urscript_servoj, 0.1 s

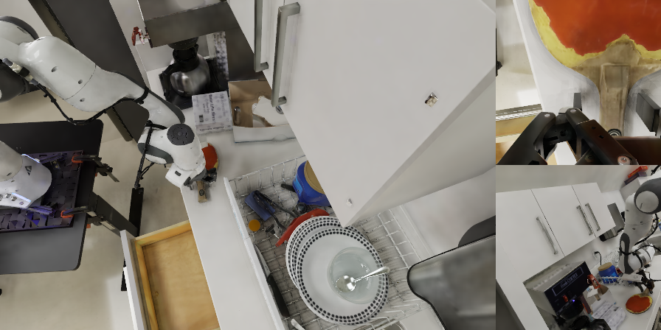R joints 16 37 -20 -116 21 150 65, 595 -44 15, 0 0 -100, 99 10 0, 60. Camera 739 -510 1071, 3 45 -89, 100 -8 -1
servoj([0.2777, 0.6463, -0.3416, -2.0164, 0.3704, 2.6235, 1.1268])
rq_move(82)

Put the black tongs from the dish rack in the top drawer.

servoj([0.2817, 0.6374, -0.3449, -2.0230, 0.3669, 2.6200, 1.1296])
rq_move(81)
